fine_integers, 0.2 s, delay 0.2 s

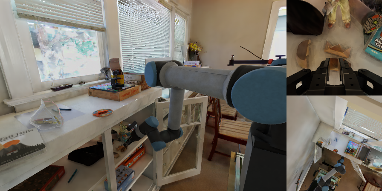R 718 -83 -320, 69 12 -71, 17 -99 -1, 15. Camera 134 534 270, 54 -79 -28, -83 -56 -4
71755,-8312,-31977,-28330,-2337,-11665,1516

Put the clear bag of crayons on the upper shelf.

63825,3842,-25224,-29581,13,-11858,1515
